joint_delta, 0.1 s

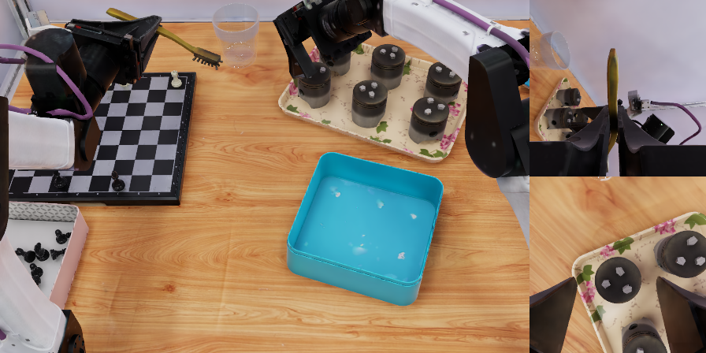R joints 28 139 126 -32 -12 -12, 536 10 97, 52 51 -69, 70 -71 1, 82. L joints 1 90 39 51 12 -81, 456 241 223, 98 -20 0, -3 -15 99, 7. Camera -245 9 765, 62 8 -78, 6 -100 -5

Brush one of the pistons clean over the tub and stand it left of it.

R498517413594496500488 L500500500500500500493
